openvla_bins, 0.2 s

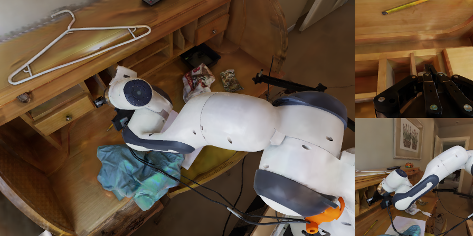R -272 -82 823, -51 -6 86, -75 51 -41, 0. Camera 1054, 0 -52 -86

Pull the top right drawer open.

141 116 131 126 125 127 0
